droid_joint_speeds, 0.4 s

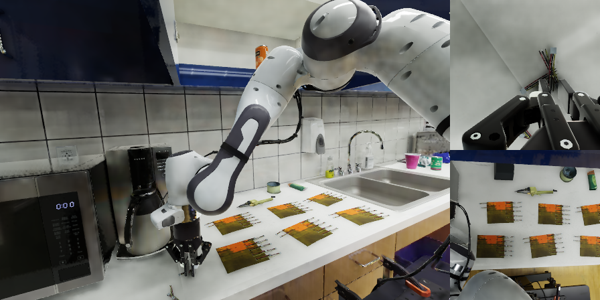R joints 15 40 27 -114 -31 146 -85, 436 407 16, 0 0 -100, -55 -83 0, 17. Camera -46 487 424, 91 -39 -13, -40 -91 -5

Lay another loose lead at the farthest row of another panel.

[0.00, 0.00, 0.01, 0.00, 0.00, 0.00, 0.00, 1.00]
